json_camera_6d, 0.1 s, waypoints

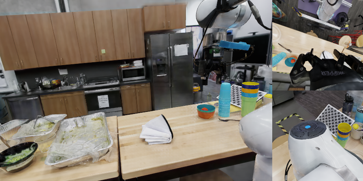R 335 -24 629, 2 99 13, -90 8 -43, 88. Camera 506, -10 -96 -26
{"arm": {"position": [0.335, -0.024, 0.629], "rotation": [0.439, 0.103, -0.893, -0.898, 0.077, -0.433], "gripper": 0.088}}

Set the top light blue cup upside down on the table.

{"arm": {"position": [0.396, -0.056, 0.704], "rotation": [0.437, 0.162, -0.885, -0.899, 0.111, -0.424], "gripper": 0.088}}
